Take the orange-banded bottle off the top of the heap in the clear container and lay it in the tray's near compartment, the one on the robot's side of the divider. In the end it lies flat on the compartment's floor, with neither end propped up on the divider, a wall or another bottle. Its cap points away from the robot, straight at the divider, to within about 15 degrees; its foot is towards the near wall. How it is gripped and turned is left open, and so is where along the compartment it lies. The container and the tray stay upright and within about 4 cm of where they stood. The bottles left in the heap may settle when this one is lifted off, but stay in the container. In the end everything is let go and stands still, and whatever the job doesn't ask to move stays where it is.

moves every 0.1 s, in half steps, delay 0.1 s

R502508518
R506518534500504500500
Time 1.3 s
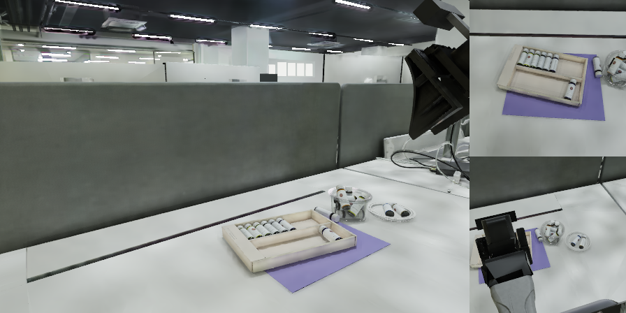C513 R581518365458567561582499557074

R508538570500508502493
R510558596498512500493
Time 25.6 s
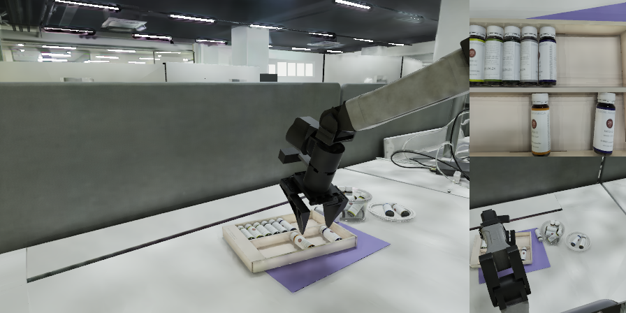C513 R551575401490591540593494536070

R485378489520500514500
R482392502522502515500
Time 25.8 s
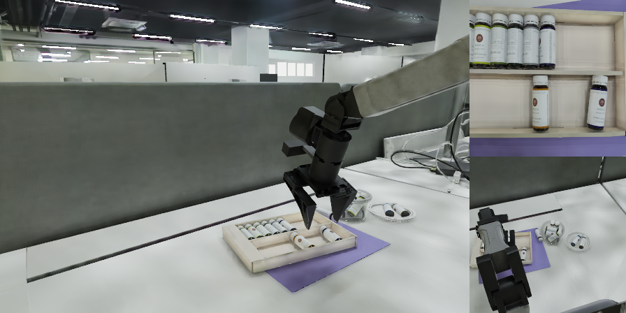C513 R554572395492593536592493537074

R471398527527502520500
R464400541532502523500
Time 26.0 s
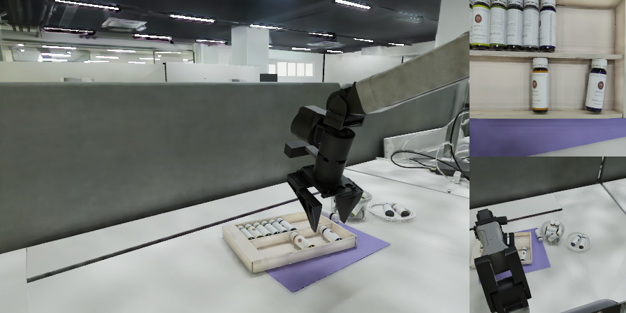C513 R556572391495594533592492538074

R457398553535502527500
R454398558537502528500
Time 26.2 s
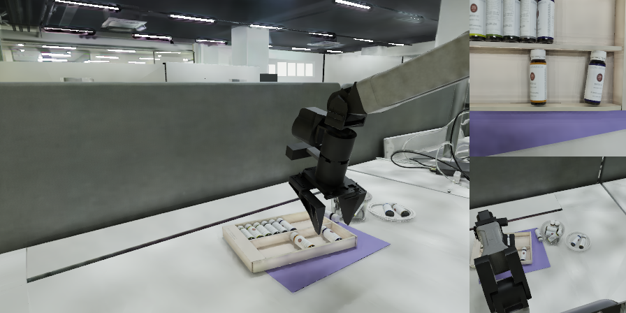C513 R556572391496595532592491538074

R452398558537502528500
R450396561537502528500
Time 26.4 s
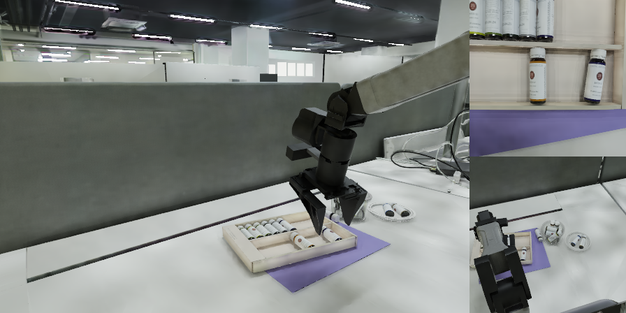C513 R556571391496595532592491538074

R452402558537502528500
R455416553532502525500
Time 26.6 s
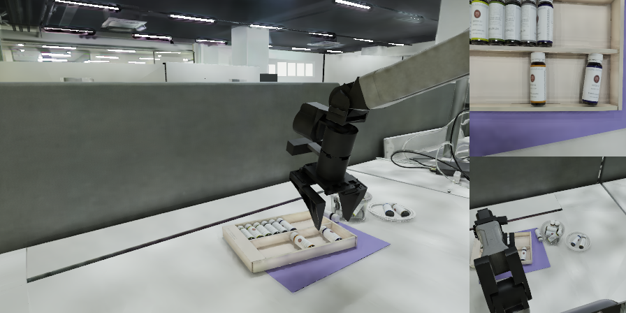C513 R555567392493593536592492537074

R459438546528502522500
R469466536518500516500
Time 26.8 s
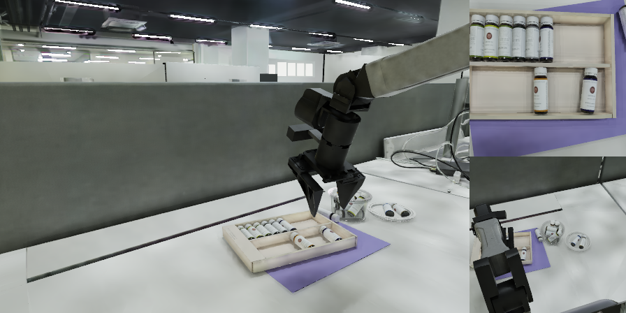C513 R553562395490591541593494536074

R479490523510500510500
R489502513
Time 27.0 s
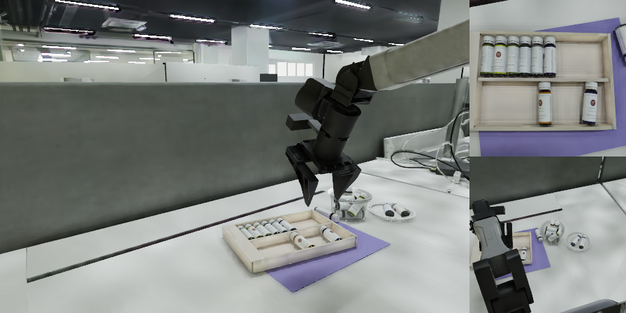C513 R551559397485587546593496536074

R493504506
R498506502
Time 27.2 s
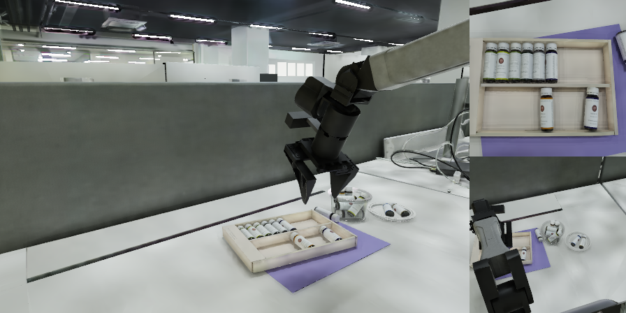C513 R550558398485587547593497536074

R500508500
R502510498
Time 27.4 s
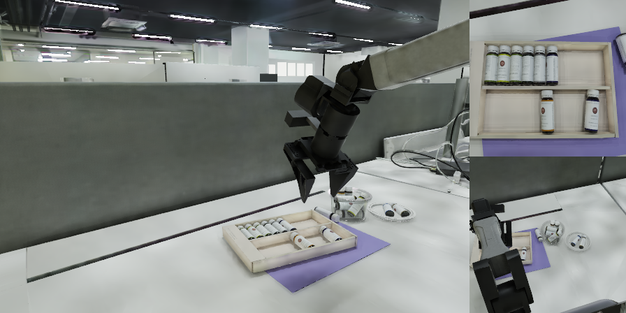C513 R550558399484586548593497536074

R502510498
R502510498
R502510498
R503510497
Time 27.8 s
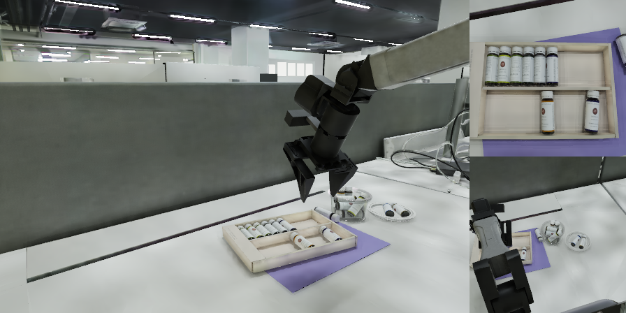C513 R550558399484586548593497536074

R503512495
R503512495
R503512495
R503510497
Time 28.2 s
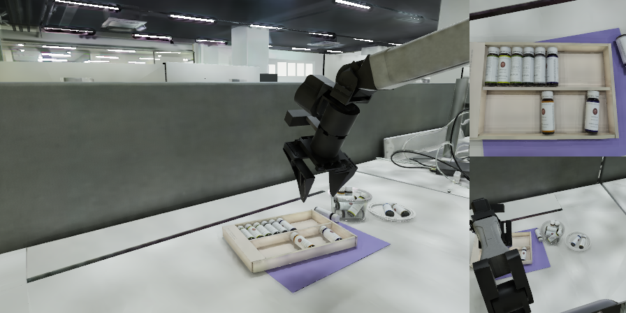C513 R550558399484586548593497536074

R503508497
R503504497
